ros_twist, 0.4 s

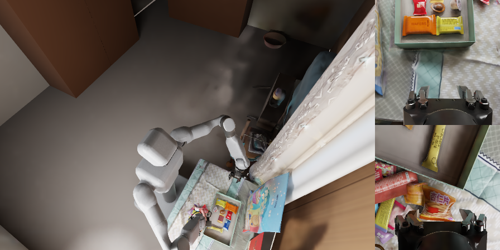R 354 -153 41, 2 -3 -100, 46 -89 4, 81. L 461 301 130, 0 -20 -98, -100 -8 2, 56. Camera 367 -347 1858, -25 47 -84, 88 47 0

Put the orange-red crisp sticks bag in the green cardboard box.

right_twist: {linear: {x: 0.000, y: 0.002, z: -0.011}, angular: {x: 0.00, y: 0.00, z: 0.00}}
right_gripper: {position: 0.080}
left_twist: {linear: {x: 0.000, y: 0.000, z: 0.000}, angular: {x: 0.00, y: 0.00, z: 0.00}}
left_gripper: {position: 0.057}
